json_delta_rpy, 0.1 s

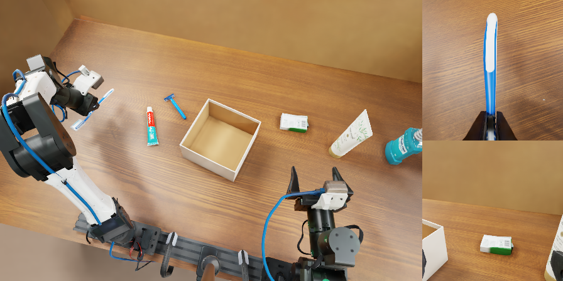R 242 -207 195, 98 20 -2, 20 -98 5, 97. L 346 475 75, 41 -12 -91, -28 -96 0, 9. Camera -19 -14 832, 40 11 -91, 25 -97 0

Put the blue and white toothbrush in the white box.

{"left": {"position": {"x": -0.5, "y": -8.2, "z": 2.5}, "rotation": {"roll": 0.3, "pitch": -0.1, "yaw": 1.2}, "grip": 0.04}}
